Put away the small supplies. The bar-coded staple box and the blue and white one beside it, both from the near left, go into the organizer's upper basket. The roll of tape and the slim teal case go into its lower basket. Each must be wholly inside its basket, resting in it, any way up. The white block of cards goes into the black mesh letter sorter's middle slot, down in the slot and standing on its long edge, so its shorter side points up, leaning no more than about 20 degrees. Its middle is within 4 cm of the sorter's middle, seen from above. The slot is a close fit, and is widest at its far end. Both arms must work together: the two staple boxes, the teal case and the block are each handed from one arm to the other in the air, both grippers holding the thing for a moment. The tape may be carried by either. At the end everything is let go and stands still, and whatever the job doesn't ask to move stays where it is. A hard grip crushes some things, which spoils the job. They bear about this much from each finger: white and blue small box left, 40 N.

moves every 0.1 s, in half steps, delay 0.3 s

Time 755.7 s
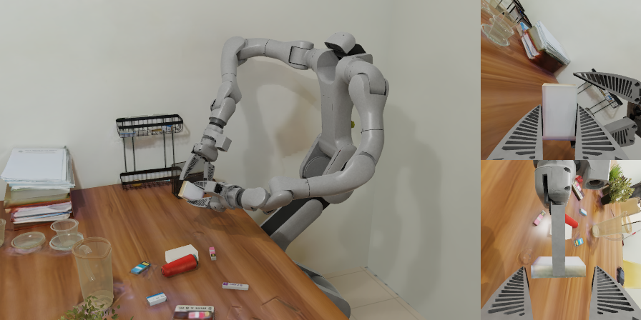C520 R455691685467575442438437453118e497590810 L455694683427521565530425559060e597649631

hold
hold
hold
hold
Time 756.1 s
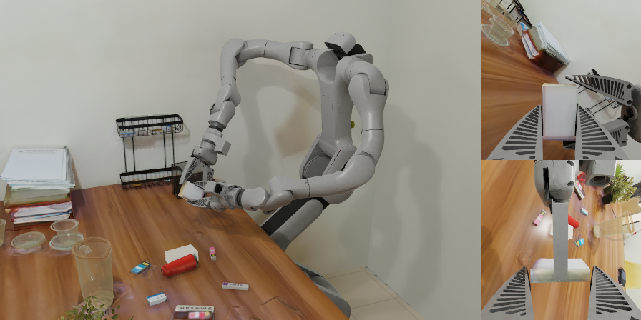C520 R455693684468575442438437453113e497592809 L455694683427521565530425559060e597649631

R500500500500500500495
R500500500500500500495
R500500500500500500490
R500500500500500500490
R500500500500500500490
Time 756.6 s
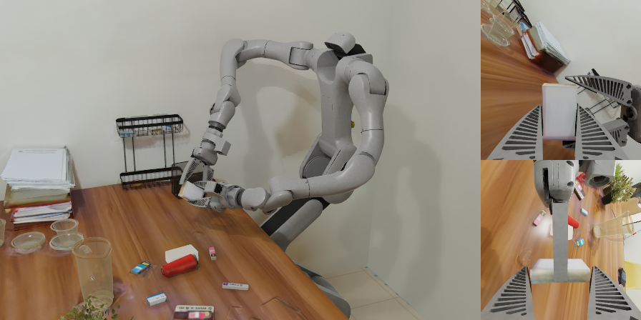C520 R455693684468575442438437453107e497592809 L455694683427521565530425559060e597649631

R500500500500500500495
R500500500500500500495
R500500500500500500495
R500500500500500500505
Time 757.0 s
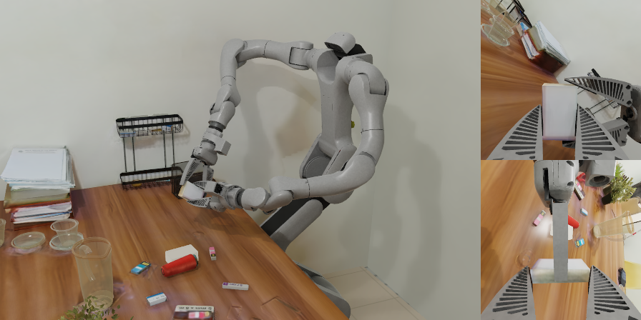C520 R455693684468575442438437453105e497592809 L455694683427521565530425559060e597649631

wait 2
L500500500500500500518
L500500500500500500518
L500500500500500500512
hold
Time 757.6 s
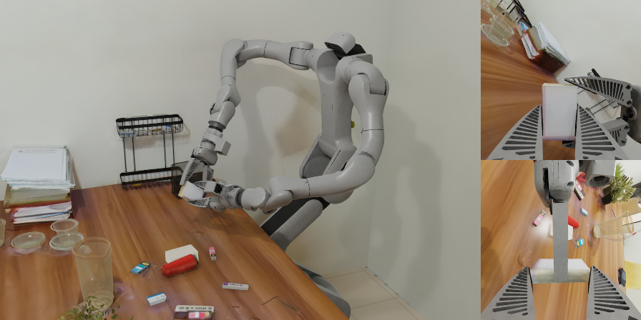C520 R455693684468575442438437453105e497592809 L455694683427521565530425559065e597649631

hold
hold
hold
R497500503 L506500496
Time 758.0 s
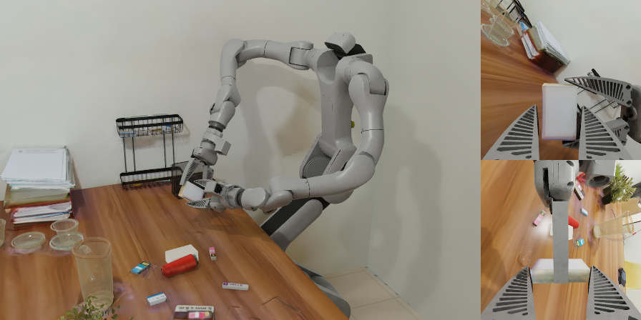C520 R455693684468575442438437453105e497592809 L455694683427521565530425559077e598649631

R496502505 L509498493
R488504510 L523494483
R481506519 L534492476
R470508536504500499500 L550494463
R465508551508502496500 L557492455
R454508579515506493500 L567494443
